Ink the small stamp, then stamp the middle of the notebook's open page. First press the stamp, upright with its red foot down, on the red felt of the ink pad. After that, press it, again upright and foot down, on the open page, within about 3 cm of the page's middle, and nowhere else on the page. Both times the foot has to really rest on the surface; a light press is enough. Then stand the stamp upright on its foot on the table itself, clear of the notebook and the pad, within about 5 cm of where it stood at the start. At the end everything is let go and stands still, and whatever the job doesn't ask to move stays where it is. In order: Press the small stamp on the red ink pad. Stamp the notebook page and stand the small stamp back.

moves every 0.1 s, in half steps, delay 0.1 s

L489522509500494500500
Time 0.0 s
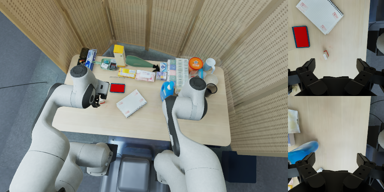C570 R559718314501600496489496401085e546631198 L437717326500600497488497401085e422631210

L480544518500488500500
L470564527500486500488
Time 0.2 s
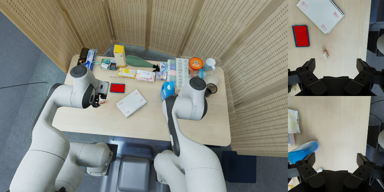C570 R559718314501600496489496401085e546631198 L435721327500600497492497400085e422630212

L473564529502488500488
L474556527502490502491
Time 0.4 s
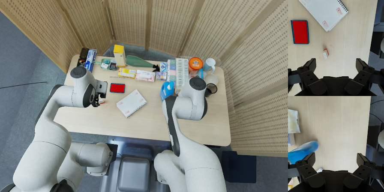C570 R559718314501600496489496401085e546631198 L432728330501600498497498400073e423628217

L476558524502492502493
L476560526500490500493
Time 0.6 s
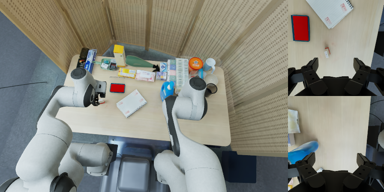C570 R559718314501600496489496401085e546631198 L429733332500600498500498400073e424626222

L476560524500490500493
L474560523500490500493
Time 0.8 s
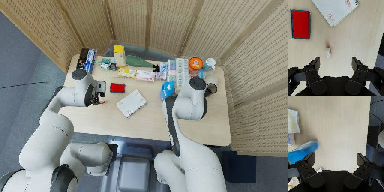C570 R559718314501600496489496401085e546631198 L427740335501600498504498400066e424625228

L478562522502490502493
L478562522502490500495
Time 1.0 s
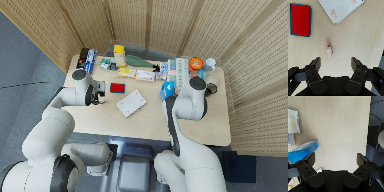C570 R559718314501600496489496401085e546631198 L424746337500600498508498400059e425624234

L482564520500490500493
L484558518500492500493
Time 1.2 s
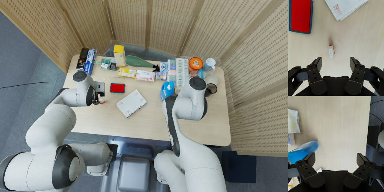C570 R559718314501600496489496401085e546631198 L422753338500600498512498401057e425623241

L487550515500494500495
L491538513502494500500
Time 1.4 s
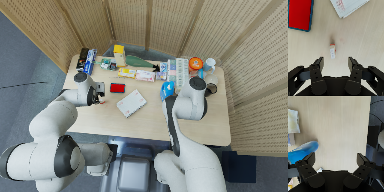C570 R559718314501600496489496401085e546631198 L421758340500600498514498401052e425623247

L493528509502492500500
L497526506500492500500
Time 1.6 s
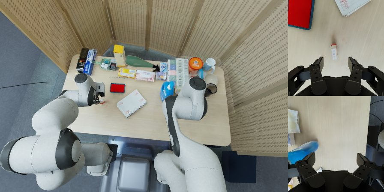C570 R559718314501600496489496401085e546631198 L420761341500600499517499401052e424623251

L498524502500494500500
L498520504500494500500
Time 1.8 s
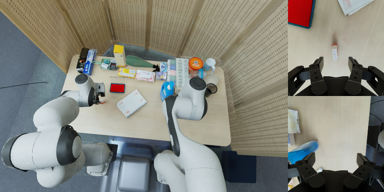C570 R559718314501600496489496401085e546631198 L420764341500600499519499402052e424623254

L498514504
L498514502500496500495
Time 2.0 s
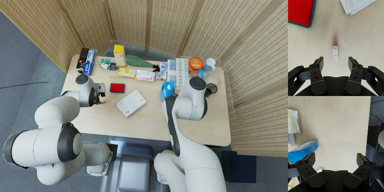C570 R559718314501600496489496401085e546631198 L420765341500600499521499402052e424624256

L498514504502494500495
L500516502
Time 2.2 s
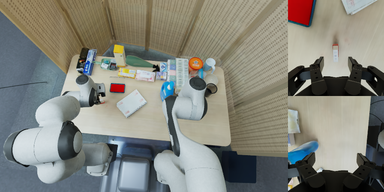C570 R559718314501600496489496401085e546631198 L419766341500600499523499403047e424624257

L500514500500496500500
L502508500
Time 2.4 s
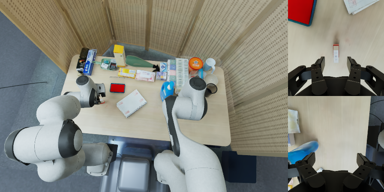C570 R559718314501600496489496401085e546631198 L419768341500600499524499403047e424624258

hold
hold
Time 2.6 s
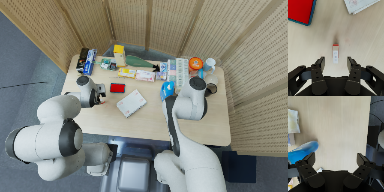C570 R559718314501600496489496401085e546631198 L420768341500600499524499403047e424624259

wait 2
L500520502
L500534502
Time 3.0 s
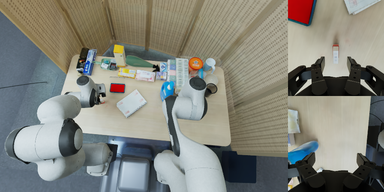C570 R559718314501600496489496401085e546631198 L420769341500600499524499403047e424624261

L500538502
L500526502500498500492
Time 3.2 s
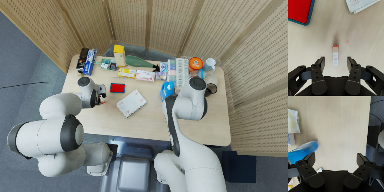C570 R559718314501600496489496401085e546631198 L420774341500600499525499403047e424625264

L500518502500498500492
L500518500500498500494
